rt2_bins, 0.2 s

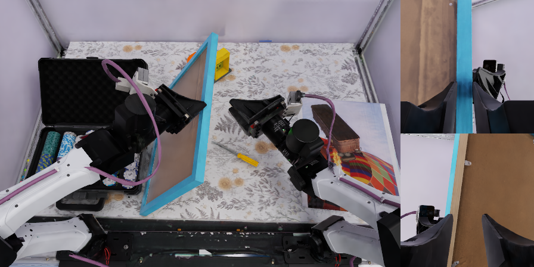R 292 -71 263, 80 60 8, 13 -3 -99, 38. L 267 24 297, 81 -54 -25, -4 -47 88, 20. Camera -186 -5 929, 51 3 -86, 2 -100 -2

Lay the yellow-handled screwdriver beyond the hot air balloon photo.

0 128 118 125 100 126 132 142 127 128 128 128 128 128 255
